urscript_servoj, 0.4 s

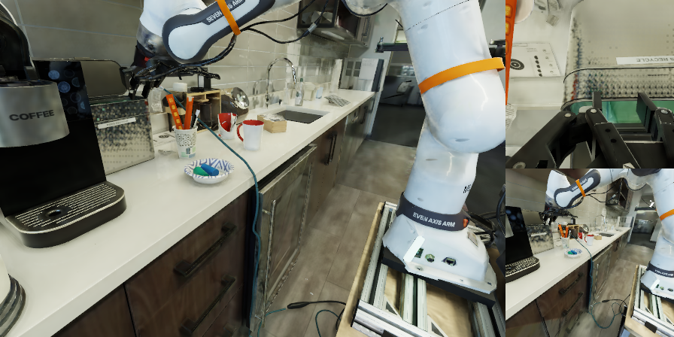R joints 3 26 12 -90 -28 149 32, 802 174 235, 58 -2 -81, 2 100 0, 40. Camera 86 637 351, 48 -77 -41, -84 -55 5
servoj([0.0562, 0.4548, 0.2111, -1.5632, -0.4867, 2.6001, 0.5666])
rq_move(140)

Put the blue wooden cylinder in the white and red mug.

servoj([0.0064, 0.0709, 0.2128, -2.1609, -0.4412, 2.7484, 0.6352])
